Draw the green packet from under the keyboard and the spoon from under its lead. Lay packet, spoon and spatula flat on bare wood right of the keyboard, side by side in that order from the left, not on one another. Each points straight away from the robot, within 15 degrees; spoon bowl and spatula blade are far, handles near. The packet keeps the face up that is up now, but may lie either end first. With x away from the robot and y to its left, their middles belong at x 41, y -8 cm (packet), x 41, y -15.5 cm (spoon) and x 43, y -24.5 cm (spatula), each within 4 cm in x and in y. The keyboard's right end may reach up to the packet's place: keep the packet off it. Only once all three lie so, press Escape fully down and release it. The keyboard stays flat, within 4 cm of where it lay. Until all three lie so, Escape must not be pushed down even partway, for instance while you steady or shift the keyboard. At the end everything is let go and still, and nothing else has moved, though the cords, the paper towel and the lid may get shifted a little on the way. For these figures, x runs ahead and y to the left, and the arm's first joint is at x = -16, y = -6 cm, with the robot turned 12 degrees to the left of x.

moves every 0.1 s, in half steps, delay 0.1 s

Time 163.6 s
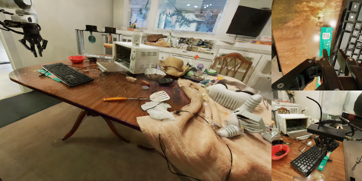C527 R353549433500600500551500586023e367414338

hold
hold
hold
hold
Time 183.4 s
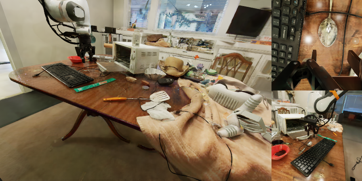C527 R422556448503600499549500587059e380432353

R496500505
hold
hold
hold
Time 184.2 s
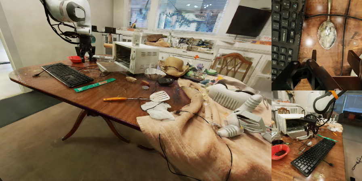C527 R421556449500600499550500587059e380432354

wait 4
R492512504
R485526506500502500500
R474552512500504500500
R467574517501506498500
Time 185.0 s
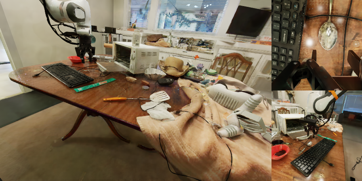C527 R420558449499600499549501587059e380433354

R472582521503508497500
R478584523504508495500
R488568521504506495500
R497552519504506495500
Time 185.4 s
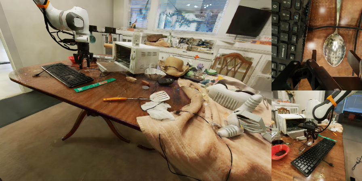C527 R416569449498600498550503586059e380438358

R504530517504504495500
R506514515505504494500
R507504514505504494500
R505500512504504495500
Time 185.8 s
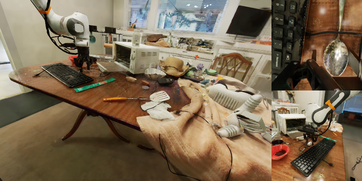C527 R415574450498600498551503586059e381441360

R505500509504504495500
R504502508504504495500
R502502507504504495500
R502504504
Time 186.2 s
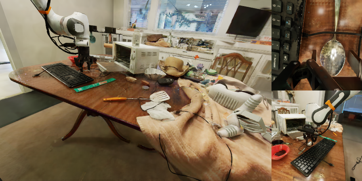C527 R416574451499600499552501586059e381442360

hold
hold
R501500496
R501498496
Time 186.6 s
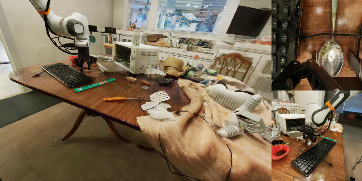C527 R416574452500600500553500585059e380442360

R501498496
R500498494
R500498494
R498498496
R500496497
R500496497
R500496497
R500496497498500499460
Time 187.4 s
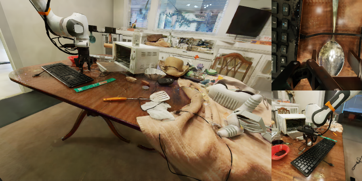C527 R416575452500600500553500585059e380442360

R500496497498500499460
R500496497498500499460
R500496497500500500460
R500496497499500502460
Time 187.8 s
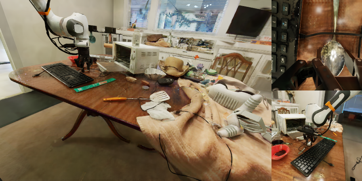C527 R416574452501600500552500585044e380442360

R498496499500500500460
R498496499500500500460
hold
hold
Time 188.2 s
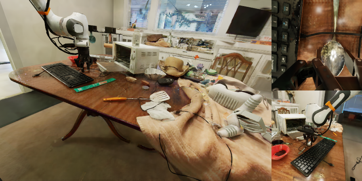C527 R416574452501600500552500585044e380442360

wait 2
R509498492498500499490
R520496483497500497490
R542490462495500493490
R556484445494500492490
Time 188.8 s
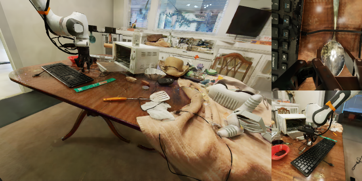C527 R417574450502600499552500585044e380441360

R572480427492500491490
R576476415494500492490
R579476409494498492490
R580476408496496492490
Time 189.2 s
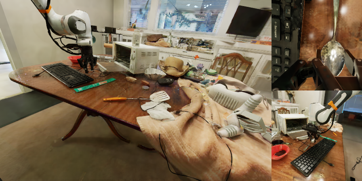C527 R428571440507600495554500584044e381437357

R575472414498496496490
R568468422
R552454442506494508490
R539442457511494515490
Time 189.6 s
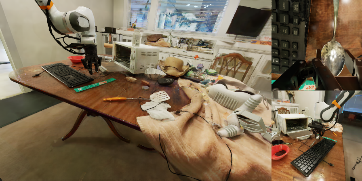C527 R440568427510599492555501584044e383432352

R522444477514494517490
R507452488515494520490
R495470496510496516490
R487486503505496512490
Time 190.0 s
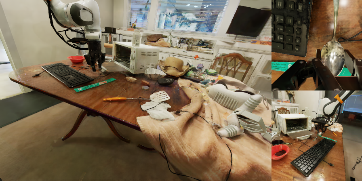C527 R446560423505600498554499584044e386427345

R486496504504496508490
R485500506502496507490
R488500505502496507490
R493498505502496507490
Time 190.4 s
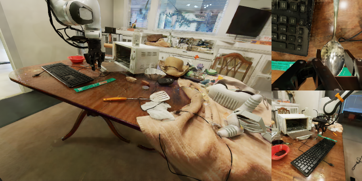C527 R445559422503600499553499585044e386426344

R496498505502498507490
hold
R503498503
R502498504
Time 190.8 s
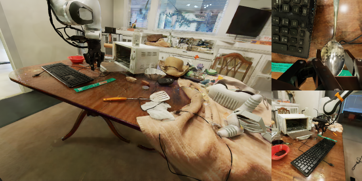C527 R444559422500600500553500585044e387426343

R503498505
R500500506
R502502504
R503502503
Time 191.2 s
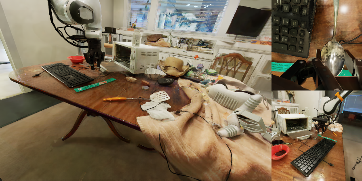C527 R444558423500600500552500585044e387425343

R502504501
R502504501
R511504493501488498490
R520504488501476498490
R536504476501454498490
R550504466501438498490
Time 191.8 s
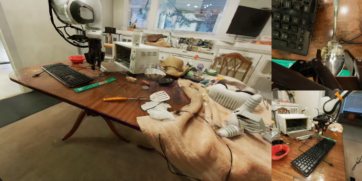C527 R445558422500600500546500589044e388425343

R558504460500428497490
R563504456500422497490
R562506458498420496490
R559506461500420497490
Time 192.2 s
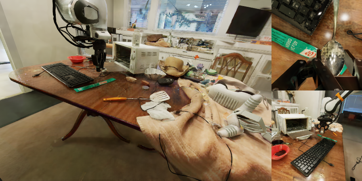C527 R453558416499600500513500599044e392425339

R558506462500418497490
R559508464500418497490
R561508462498418496490
R562510463498418496490
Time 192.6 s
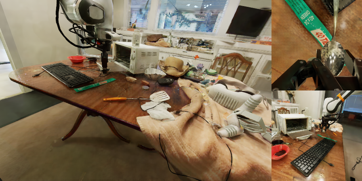C527 R461558409499600501473499596044e397426335

R561514465498418496490
R561520465500418497490
R553542471500430497490
R546562476500440497490
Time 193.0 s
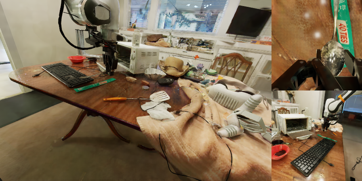C527 R469558403499600501437498578044e402427331

R532576487498460496490
R522584502501474496490
R515576513501486496490
R513564516502492494490
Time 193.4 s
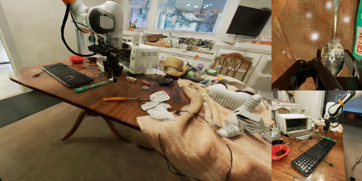C527 R473567399497600500423498564044e407432330

R516542516501494493490
R514524514502494491490
R515512513502496491490
R514508512502496491490
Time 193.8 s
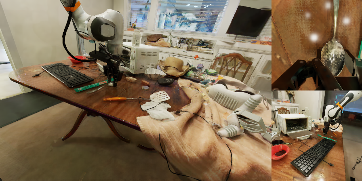C527 R473573399497600500423498563044e409435332

R512508510501496493490
R509510511501496493490
R508510509501496496490
R505508507
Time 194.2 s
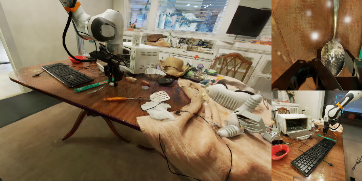C527 R474573400499600500422499562044e409436332

R503506503
hold
hold
hold
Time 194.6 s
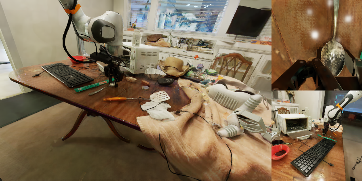C527 R474574401500600501421499561044e410437332

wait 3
R498498499498502499517
R498498499498502499517
R498498499498502499517
R498498499500502500512
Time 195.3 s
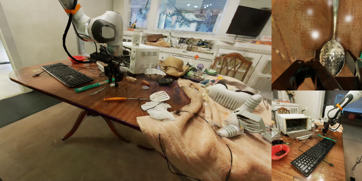C527 R474574401500600501421499561053e410437332

hold
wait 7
R498484499
R498470499
R502440494500498500500
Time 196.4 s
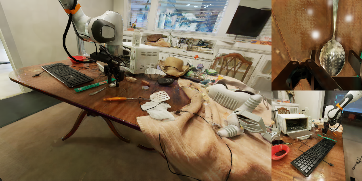C527 R475573401500600501422500562061e409436332

R503416490499496502500
R513414469497488503500
R524422452499482504500
R549448423498468506490
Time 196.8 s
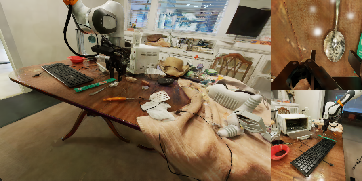C527 R479563401503600501420502561061e407432330

R568474403499460507490
R587492387499450507486
R601500383499446507494
R603502393499444507489
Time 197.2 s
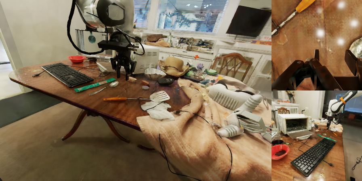C527 R490557386503600500411503545047e409430323

R603506406501446508494
R590510427502452507492
R579514443502458507500
R558514465500468506500
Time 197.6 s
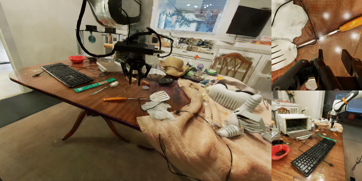C527 R505556369502600500403502523037e414432315

R541514479500474506500
R524514497500482506500
R513512503500488506500
R506512505500492506500
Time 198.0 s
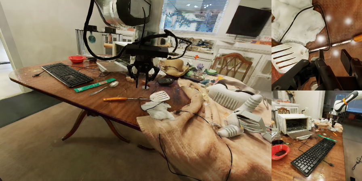C527 R511556365502600500401502513036e417435313

R503510505500494506500
R503510503502494504500
R503510503502494504500
R503510503502496504500
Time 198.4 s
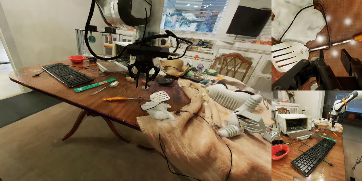C527 R511556365501600500401501511036e418436313

R504508501
R504504501
hold
hold
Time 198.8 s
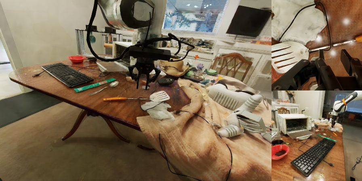C527 R512558365500600501401500510036e419437312

hold
R497498500
hold
R497498497
R497498497
R497498497
R497498497
R495512493498490499493
R492526491498480499493
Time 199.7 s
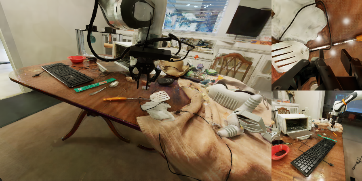C527 R512558365500600501400500510035e420438312

R489548485500470500488
R489568485500464500494
R493578489503472500494
R498578496504482498500
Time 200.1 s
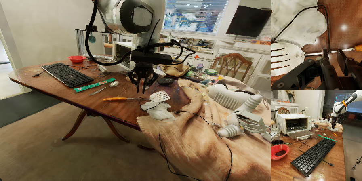C527 R511563363498600498400498496022e421439312

R502568504505490497500
R505556507505494497500
R506534508505496497500
R509518508504498495500
